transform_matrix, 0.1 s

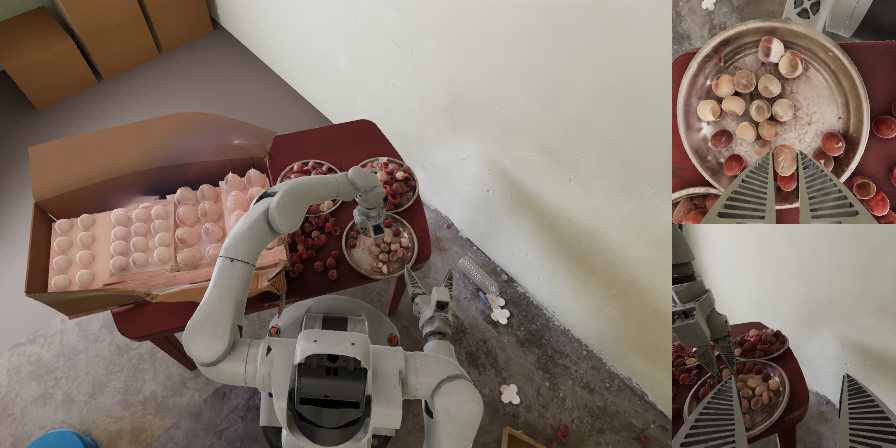R 360 -268 202, 94 -2 -35, -3 -100 0, 119. L 553 -102 68, 13 -9 -99, -33 93 -13, 26. Camera -152 -1 1328, 50 1 -87, 7 -100 2
right matrix: 0.348 -0.027 0.937 0.360 -0.013 -1.000 -0.025 -0.268 0.938 -0.003 -0.348 0.202; gripper: 0.119
left matrix: -0.934 -0.333 0.131 0.553 -0.346 0.934 -0.088 -0.102 -0.093 -0.128 -0.987 0.068; gripper: 0.026

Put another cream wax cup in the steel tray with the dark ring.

left matrix: -0.934 -0.333 0.126 0.550 -0.345 0.935 -0.084 -0.101 -0.090 -0.122 -0.988 0.067; gripper: 0.022
